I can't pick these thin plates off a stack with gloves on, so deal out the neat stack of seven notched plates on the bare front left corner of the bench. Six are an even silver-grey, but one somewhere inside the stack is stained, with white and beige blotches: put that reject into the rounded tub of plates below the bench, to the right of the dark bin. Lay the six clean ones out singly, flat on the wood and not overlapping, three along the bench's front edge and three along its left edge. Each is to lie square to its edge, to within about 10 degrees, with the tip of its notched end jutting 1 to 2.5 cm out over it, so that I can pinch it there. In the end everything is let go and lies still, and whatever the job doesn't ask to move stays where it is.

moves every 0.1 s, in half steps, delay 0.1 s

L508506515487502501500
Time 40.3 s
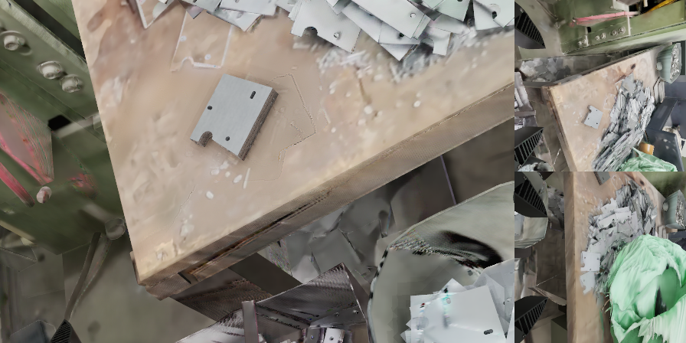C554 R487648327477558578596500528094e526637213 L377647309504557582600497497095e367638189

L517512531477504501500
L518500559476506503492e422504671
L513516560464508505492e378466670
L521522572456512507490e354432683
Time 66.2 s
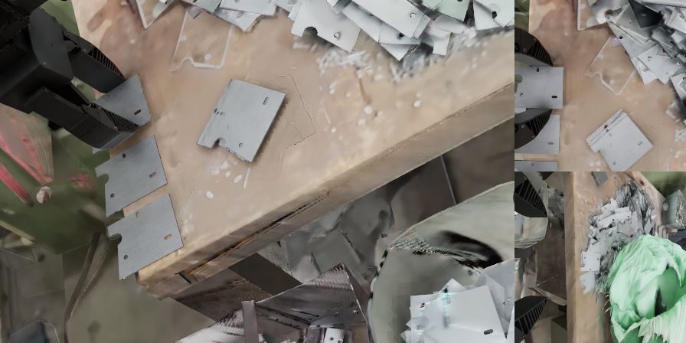C554 R487648327477558578596500528094e526637213 L374675368512599505534501406056e364581286

L496508498
L499504499
hold
hold
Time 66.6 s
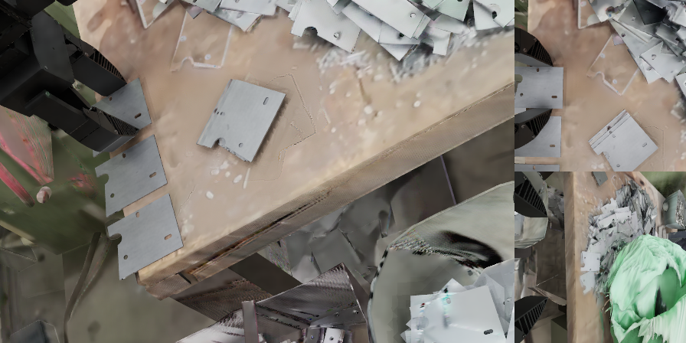C554 R487648327477558578596500528094e526637213 L374676368512599505533501405056e364582286

L499502499500500500514
L499502499500500500512
L500502500500500500510
hold
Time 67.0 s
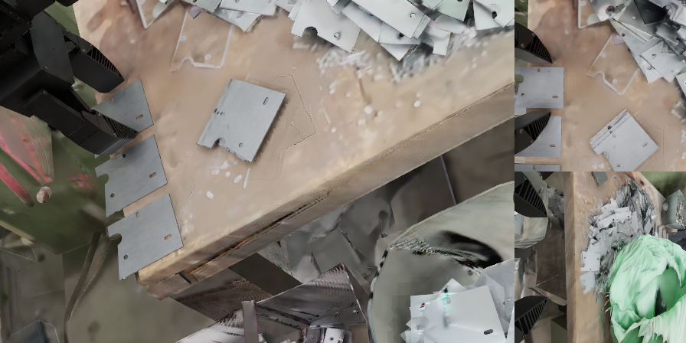C554 R487648327477558578596500528094e526637213 L373676368512599505532501405065e364582286

hold
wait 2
L514488495500490500500
L530478492500482500500
L556476493501472499500
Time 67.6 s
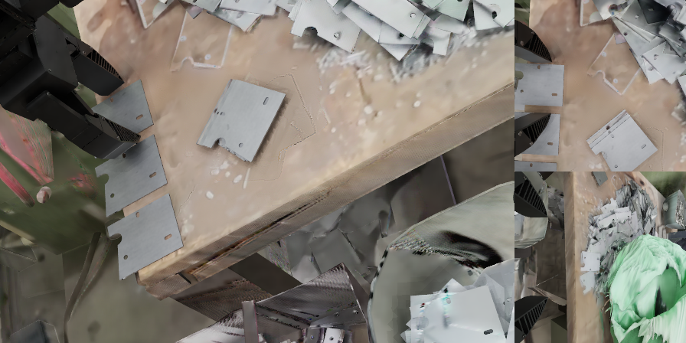C554 R487648327477558578596500528094e526637213 L375676367511599505537500407067e364581286

L567486491501464499500
L576494486499464499500
L576494486499464499500
L572498484500462497500
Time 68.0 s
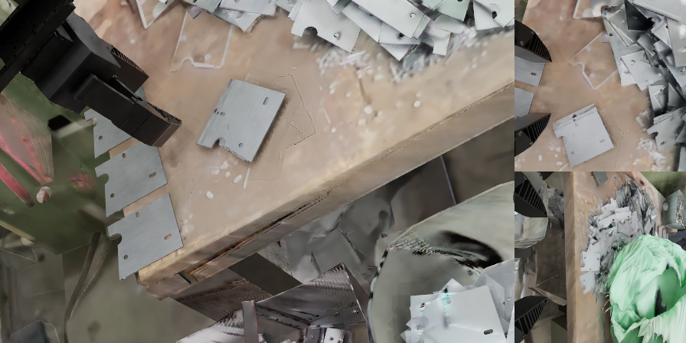C554 R487648327477558578596500528094e526637213 L387673365509599508560501420067e367579288

L567500486500464497500e535524504
L545498490499478499500e525520502
L542500490499480496500
L533500492500478500500
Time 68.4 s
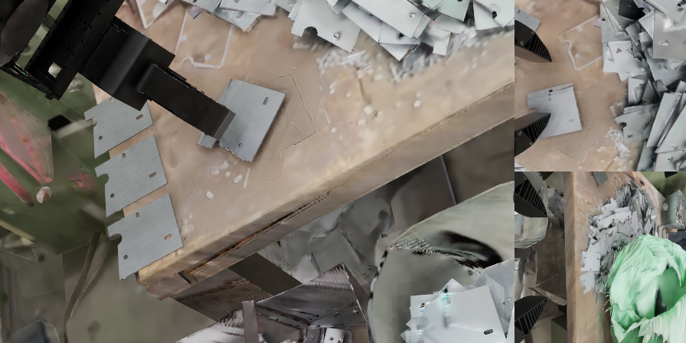C554 R487648327477558578596500528094e526637213 L398673363507599510575501434067e374582289

L539500492499480499500
L533500492500484497500
L517500495500488497500
L514504495497492497500
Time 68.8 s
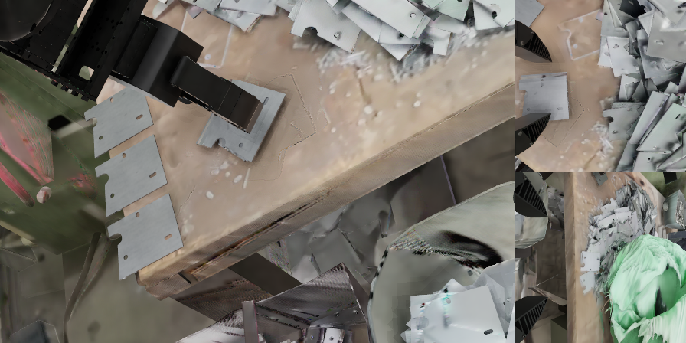C554 R487648327477558578596500528094e526637213 L404674362506599511583501445067e378584289

L514504495499492499500
L514506495500492500500
L514506495499492499500e513494502
L516506494499492499500e515492502
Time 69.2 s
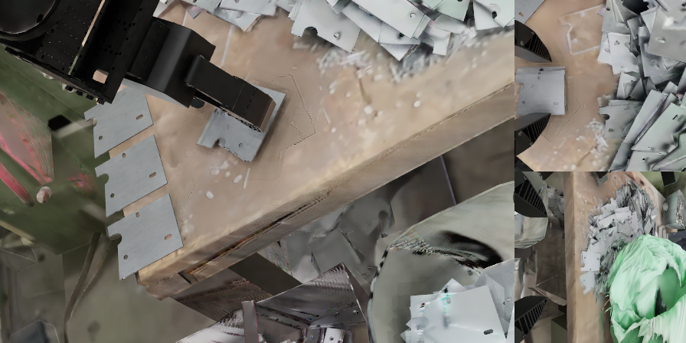C554 R487648327477558578596500528094e526637213 L407675360507599511586500449067e380585289

L500500506501494504500
L500498503
L503496503
L500496503
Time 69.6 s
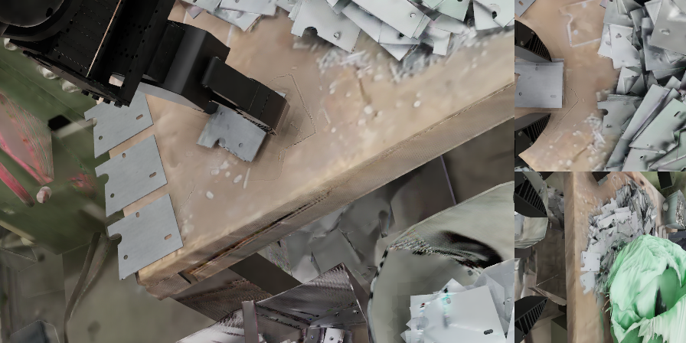C554 R487648327477558578596500528094e526637213 L408676360505599510588500452067e383584289

L500496503
L500496503
hold
hold
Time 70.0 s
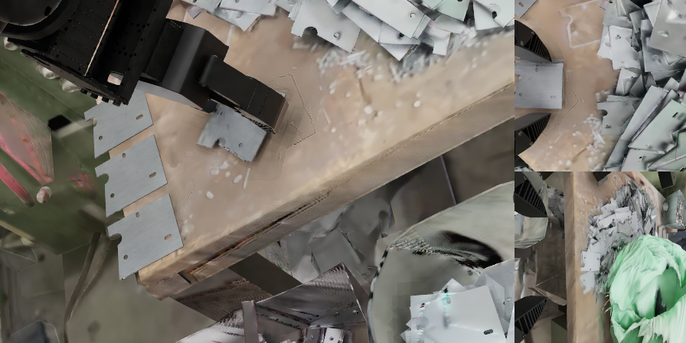C554 R487648327477558578596500528094e526637213 L408675360506599511588500452067e383584289

hold
L500500500500500500479
L500500500500500500479
L500500500500500500483
L501500499500500500490
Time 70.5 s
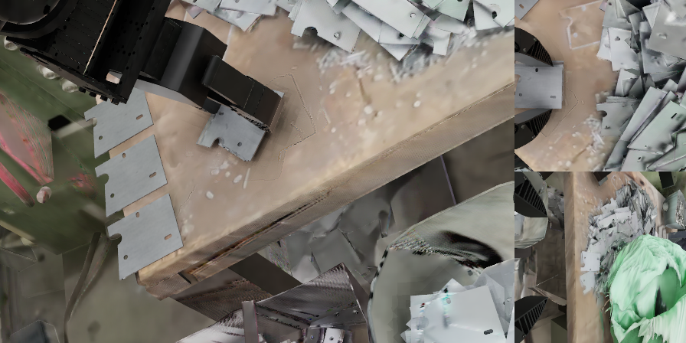C554 R487648327477558578596500528094e526637213 L408675361505599511588501452057e383584289

L501500499500500500490
L501502499500500500490
L500490497
L499480499
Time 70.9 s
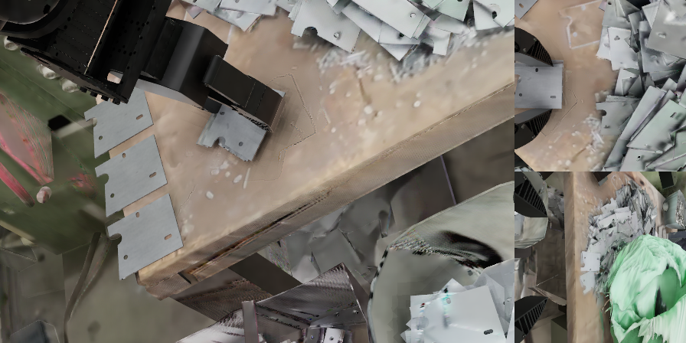C554 R487648327477558578596500528094e526637213 L408675360505599511588500452057e383584289

L500482503
L500490503
hold
hold
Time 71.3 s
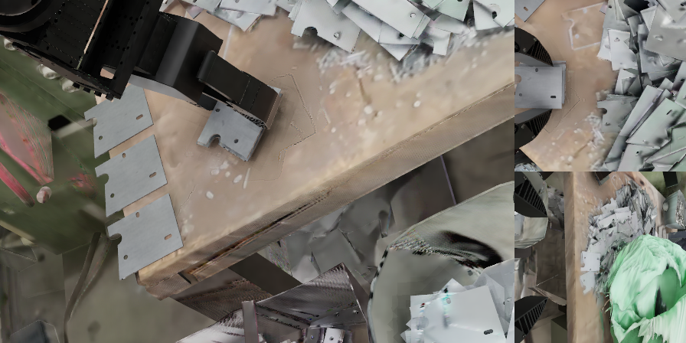C554 R487648327477558578596500528094e526637213 L408673360505599511588500452057e382583289

hold
hold
L495496488500486500490
L490494477500472500490
L492500467499466496490
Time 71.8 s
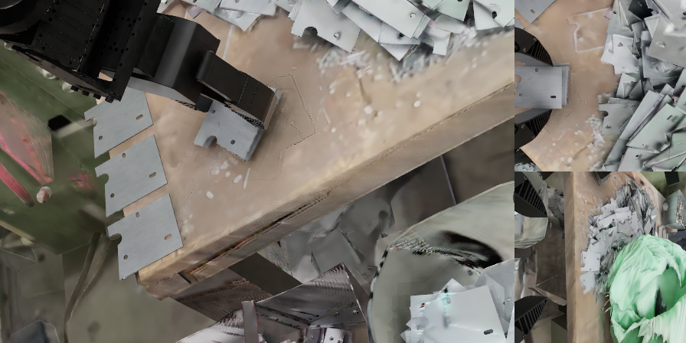C554 R487648327477558578596500528094e526637213 L407672359503599512591502458057e379585289

L498504464498466494490
L495506461499464496490e437558468
L494506463499462496490e430554463
L483510459499464501490
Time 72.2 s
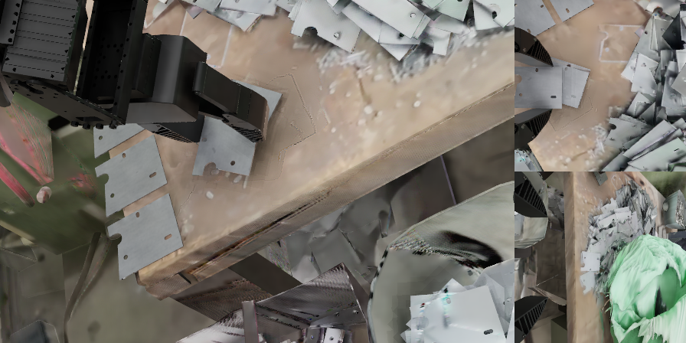C554 R487648327477558578596500528094e526637213 L405671353502599513598500483057e369595284

L488512460499466501490
L495506461499468499490
L494504463500468497490e448524463
L499504477500480497490e461498481
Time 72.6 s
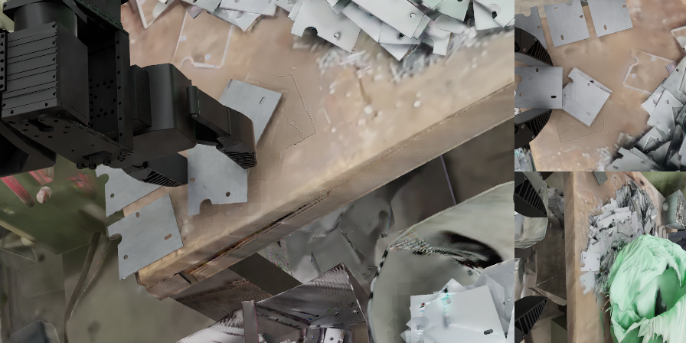C554 R487648327477558578596500528094e526637213 L402672346499599512600500509057e358604276

L494508478499484501490
L495506483501482501490
L494510478500480500490
L498508483500488500490e478486493
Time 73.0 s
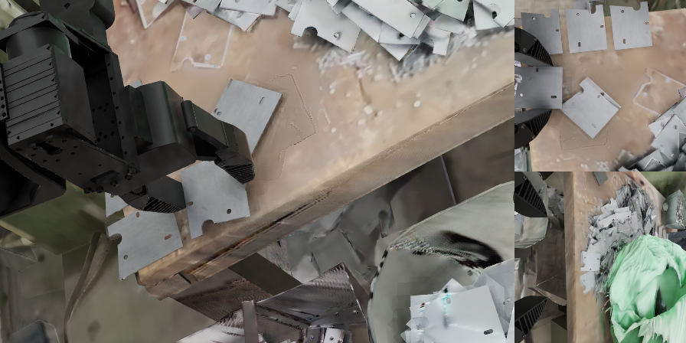C554 R487648327477558578596500528094e526637213 L401673342497599512597500523057e352605272

L499508490500492500490e480474502
L493508495500494503490
L496512493500492500490
L498514491500492500490
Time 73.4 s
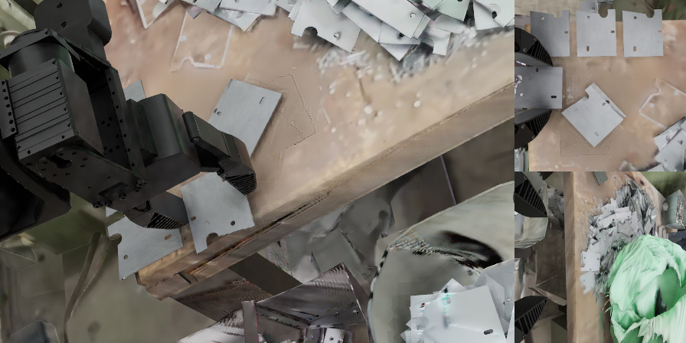C554 R487648327477558578596500528094e526637213 L400674340496599512596500529057e348603271

L498514491500494500490e489484502
L499506496e490478506
L496498501
hold
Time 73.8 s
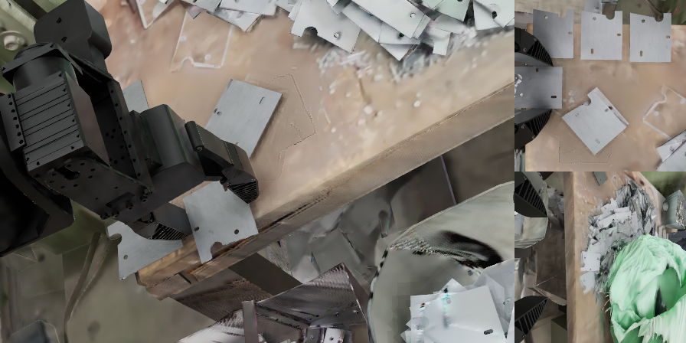C554 R487648327477558578596500528094e526637213 L400676339496599512595500532057e347602271

hold
hold
L500500500500500500514
L500500500500500500512
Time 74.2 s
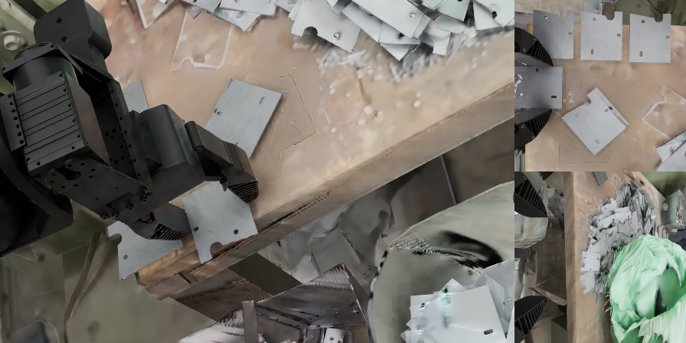C554 R487648327477558578596500528094e526637213 L400676339496599512595500532057e347602271

L500500500500500500510
hold
hold
hold
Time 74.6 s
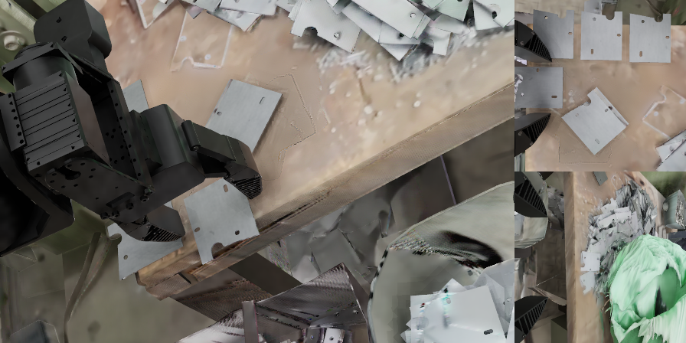C554 R487648327477558578596500528094e526637213 L400676339496599512595500532067e347601271

hold
L504492510500510500500
L507484520500522500500
L507484532500530500500
L505492536500532500500e530458537
L502498538501532501500e537460539
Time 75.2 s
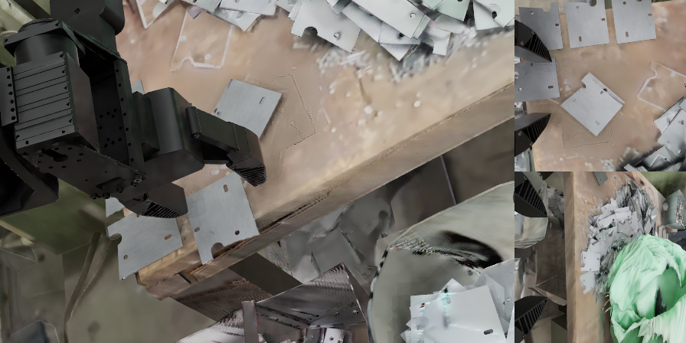C554 R487648327477558578596500528094e526637213 L403674343499599512599499515068e351597275

L498498540501534504500
L502500536500534503500
L502498536500532503500
L501498534500532503500
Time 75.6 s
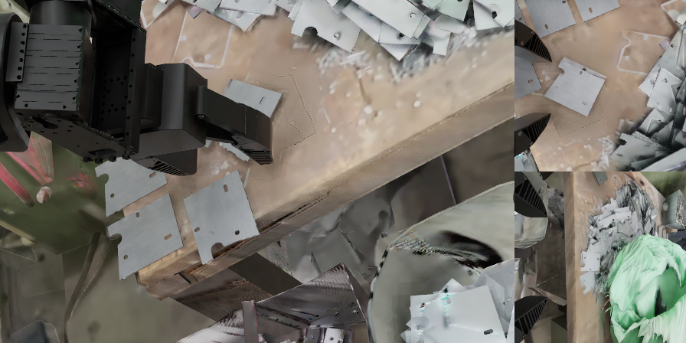C554 R487648327477558578596500528094e526637213 L405674350502599512599499490068e360590283

L501496534500532503500
L497496521500518503500
L497496518501514501500
L497504518500518500500
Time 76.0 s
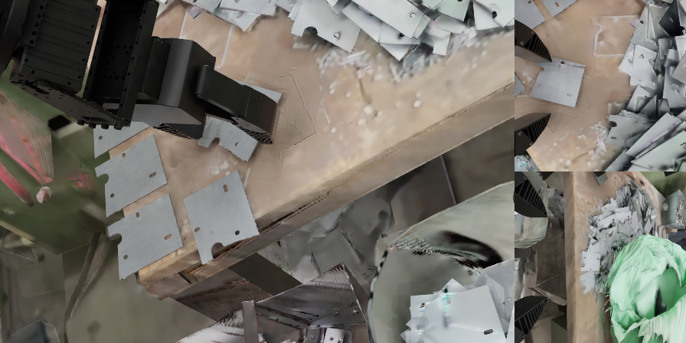C554 R487648327477558578596500528094e526637213 L406674355504599512596499471068e371584288

L502500520500518503500
L498498513500512503500
L495502510500510503500
L494506511500512503500
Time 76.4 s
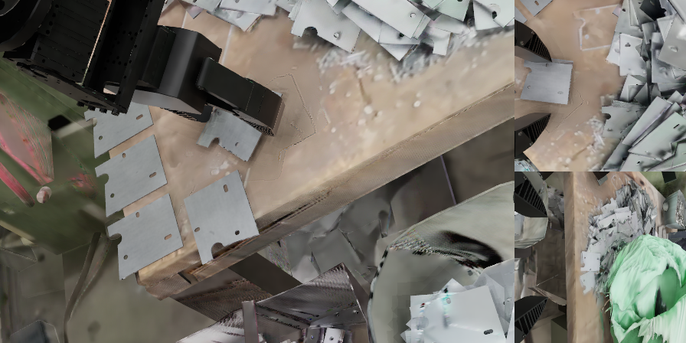C554 R487648327477558578596500528094e526637213 L407674358506599511592499460068e378581289

L499508511500512503500
L498506513501510501500
L498504510501506501500
L494502505
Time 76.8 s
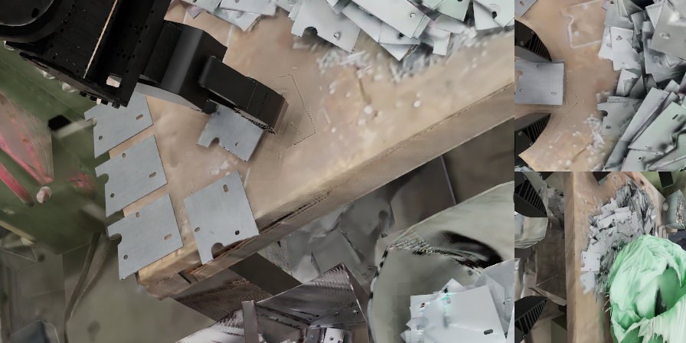C554 R487648327477558578596500528094e526637213 L408676360506599511588500453068e382581290

hold
L496500501
L496500501
L496500501
hold
